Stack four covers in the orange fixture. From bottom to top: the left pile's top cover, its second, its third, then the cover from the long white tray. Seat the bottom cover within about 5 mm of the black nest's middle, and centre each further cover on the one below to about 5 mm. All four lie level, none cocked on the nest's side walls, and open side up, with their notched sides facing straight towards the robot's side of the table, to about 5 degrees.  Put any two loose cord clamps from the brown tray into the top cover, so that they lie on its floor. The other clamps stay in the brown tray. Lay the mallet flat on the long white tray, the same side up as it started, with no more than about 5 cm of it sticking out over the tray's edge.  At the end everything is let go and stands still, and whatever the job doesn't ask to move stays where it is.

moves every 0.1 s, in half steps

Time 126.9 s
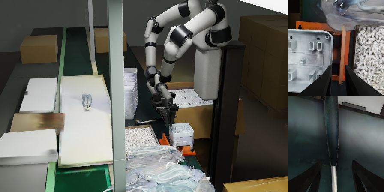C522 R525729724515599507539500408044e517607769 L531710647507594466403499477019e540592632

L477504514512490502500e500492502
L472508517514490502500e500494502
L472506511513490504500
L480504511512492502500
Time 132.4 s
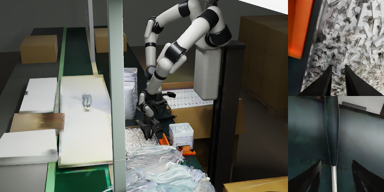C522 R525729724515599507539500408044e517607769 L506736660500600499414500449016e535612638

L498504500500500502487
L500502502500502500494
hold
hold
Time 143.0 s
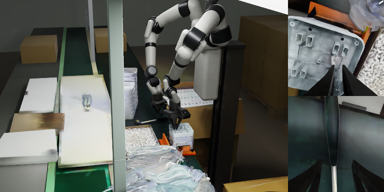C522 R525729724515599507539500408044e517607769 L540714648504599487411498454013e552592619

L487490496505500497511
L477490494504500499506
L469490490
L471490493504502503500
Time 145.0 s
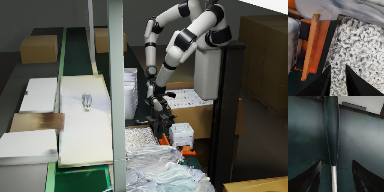C522 R525729724515599507539500408044e517607769 L516721642500600495411498454021e544595626

L493518503504504499500
L493512503e487508514
L495512503e487506516
L502514502503502496500
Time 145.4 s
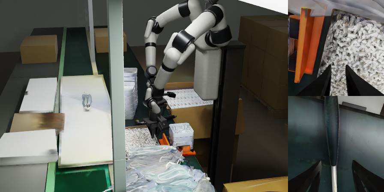C522 R525729724515599507539500408044e517607769 L512723642499600497410498456021e542598628

L500512498
L505514497
L506514503
L506512503
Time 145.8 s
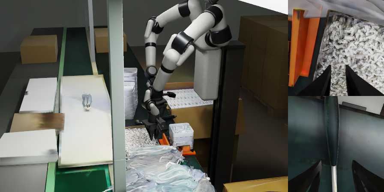C522 R525729724515599507539500408044e517607769 L512725641499600497411498455021e541599629

L504512503504502499500
L502510502
L502510500e492506509
L502510500e492506511
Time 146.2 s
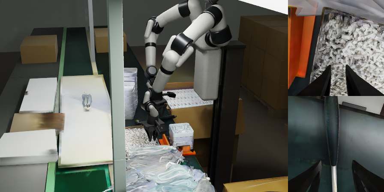C522 R525729724515599507539500408044e517607769 L510727641498600498411498455021e541601629

L504510501
L504508499
L506510499
L508512503
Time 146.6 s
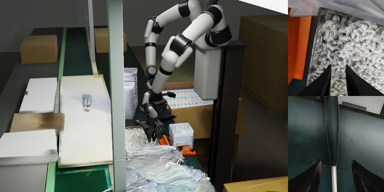C522 R525729724515599507539500408044e517607769 L509728640498600498411497455021e540602631

L506512503
L506508503
L506504503
L508502503
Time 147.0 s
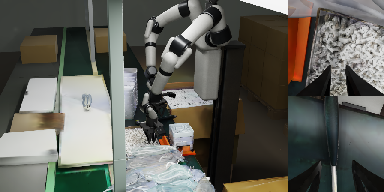C522 R525729724515599507539500408044e517607769 L509729640499600498411498455021e540603631

L508502503
L508502503
L506502503
hold
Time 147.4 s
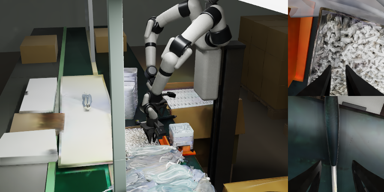C522 R525729724515599507539500408044e517607769 L510730641500600498410499455021e540604631

hold
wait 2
L499512504
L498522510
L498518510
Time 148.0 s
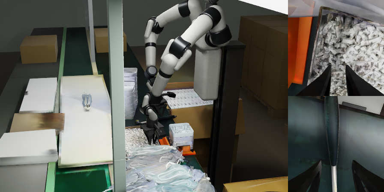C522 R525729724515599507539500408044e517607769 L510732642500600499410500456021e539606632

L499516508
L496518499
L496518497
L498514502
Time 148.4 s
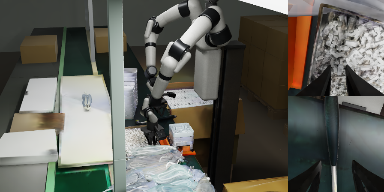C522 R525729724515599507539500408044e517607769 L510735642501600499410500456021e539608632

L496506501
L494502501
L494502501502500502485
L494502501502500502485
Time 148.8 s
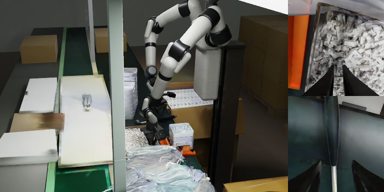C522 R525729724515599507539500408044e517607769 L510736642500600499410500456007e539609633

L498502502500500500493
L502502498500500500505
L502502500500500500505
L500502500500500500505
L502490500500500500505
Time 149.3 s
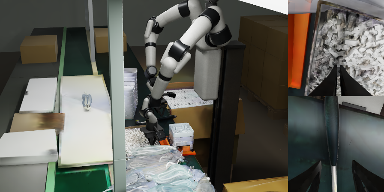C522 R525729724515599507539500408044e517607769 L510736642501600500410501456005e539609632

L498478500
L496468497
L492462490
L495462485
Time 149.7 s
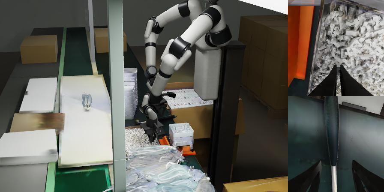C522 R525729724515599507539500408044e517607769 L510731644500600501410501457005e539605632

L498464487
L498468489
L496480489
L497490491
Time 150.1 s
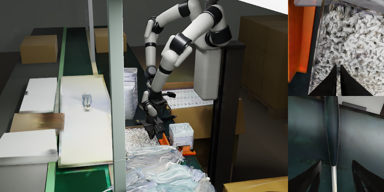C522 R525729724515599507539500408044e517607769 L509727644500600501410500457005e540601631

L501496492
L501496492
L501496492
L501496492
L499496494
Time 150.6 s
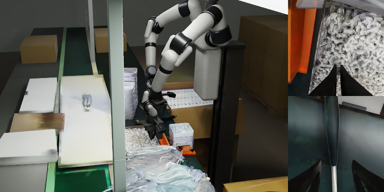C522 R525729724515599507539500408044e517607769 L510726643500600501410500456005e540601631

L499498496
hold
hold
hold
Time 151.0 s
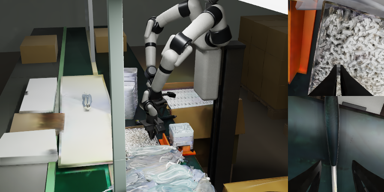C522 R525729724515599507539500408044e517607769 L509726643500600500410500456005e540600631

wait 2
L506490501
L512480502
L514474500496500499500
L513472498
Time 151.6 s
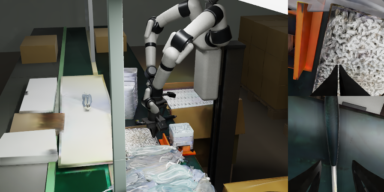C522 R525729724515599507539500408044e517607769 L512723643500600499410500456002e541597630

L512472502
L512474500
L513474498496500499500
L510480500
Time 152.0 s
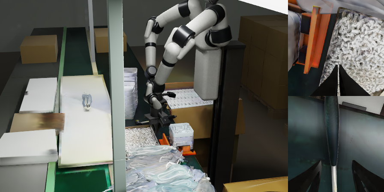C522 R525729724515599507539500408044e517607769 L515718644501600498410500456002e543592629

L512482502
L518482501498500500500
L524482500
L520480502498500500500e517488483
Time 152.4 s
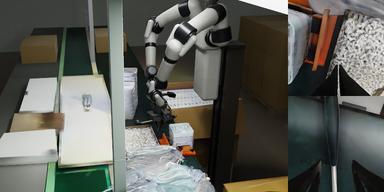C522 R525729724515599507539500408044e517607769 L520714645502600497410500456002e544588628

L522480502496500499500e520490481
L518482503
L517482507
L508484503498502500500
